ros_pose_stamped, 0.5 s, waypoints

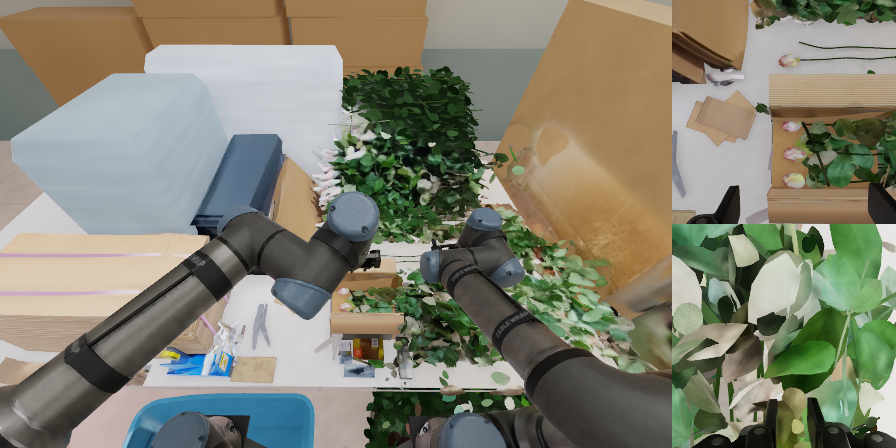R 427 -396 140, 0 -1 -100, 100 0 0, 23. L 332 -45 374, 34 1 -94, 1 -100 0, 87. Camera -54 -23 947, 68 1 -73, 1 -100 0
right_pose: {position: {x: 0.4268, y: -0.3965, z: 0.1396}, orientation: {x: 0.707, y: 0.707, z: -0.004, w: 0.001}}
right_gripper: {position: 0.0230}
left_pose: {position: {x: 0.3321, y: -0.0446, z: 0.3742}, orientation: {x: -0.985, y: -0.007, z: -0.171, w: 0.002}}
left_gripper: {position: 0.0869}

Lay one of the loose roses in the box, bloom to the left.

right_pose: {position: {x: 0.5036, y: -0.3353, z: 0.2192}, orientation: {x: 0.708, y: 0.706, z: -0.001, w: 0.003}}
right_gripper: {position: 0.0246}
left_pose: {position: {x: 0.3323, y: -0.0447, z: 0.3742}, orientation: {x: -0.985, y: -0.007, z: -0.171, w: 0.003}}
left_gripper: {position: 0.0876}
